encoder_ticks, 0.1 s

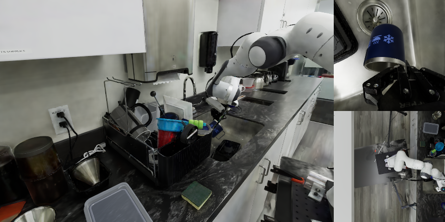R joints -23 60 -20 -84 51 149 39, 588 -469 -31, 29 -4 -96, 87 -40 28, 9. Camera 239 576 475, 55 -75 -37, -82 -58 -3
1784,2728,1823,1090,2624,3747,2491,9

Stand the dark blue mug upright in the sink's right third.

1840,2698,1791,1023,2575,3838,2421,0
